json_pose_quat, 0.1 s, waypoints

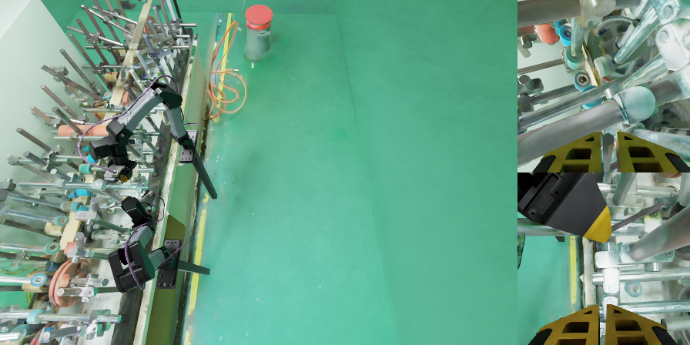R 200 -24 1052, 12 54 -83, 99 -4 12, 0. L 206 52 980, 74 -56 -38, -21 35 -91, 5. Camera -406 389 2034, 1 -42 -91, -100 -2 0
{"right": {"position": [0.200, -0.024, 1.052], "rotation": [0.157, -0.679, -0.674, -0.245], "gripper": 0.000}, "left": {"position": [0.206, 0.052, 0.980], "rotation": [0.284, -0.312, 0.770, -0.478], "gripper": 0.005}}

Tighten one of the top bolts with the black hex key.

{"right": {"position": [0.200, -0.025, 1.052], "rotation": [0.157, -0.680, -0.672, -0.248]}, "left": {"position": [0.200, 0.067, 0.981], "rotation": [0.240, -0.243, 0.795, -0.501], "gripper": 0.000}}
